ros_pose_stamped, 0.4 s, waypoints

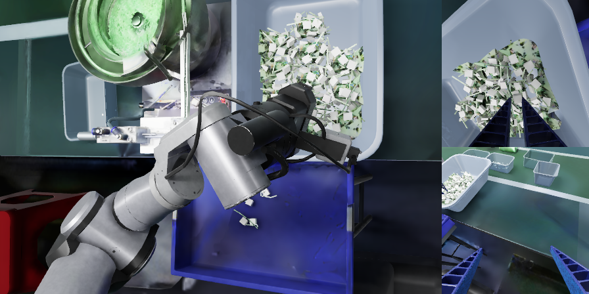R 231 -410 199, 73 32 -60, 39 -92 -2, 103. L 377 -12 71, 24 -20 -95, -87 39 -30, 18. Camera 301 -201 856, 2 41 -91, 1 -91 -41
right_pose: {position: {x: 0.2309, y: -0.4099, z: 0.1995}, orientation: {x: -0.877, y: -0.175, z: -0.437, w: 0.097}}
right_gripper: {position: 0.1034}
left_pose: {position: {x: 0.3767, y: -0.0118, z: 0.0707}, orientation: {x: -0.534, y: 0.831, z: -0.150, w: 0.049}}
left_gripper: {position: 0.0180}

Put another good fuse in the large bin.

left_pose: {position: {x: 0.3785, y: -0.0081, z: 0.0593}, orientation: {x: -0.537, y: 0.830, z: -0.139, w: 0.049}}
left_gripper: {position: 0.0000}
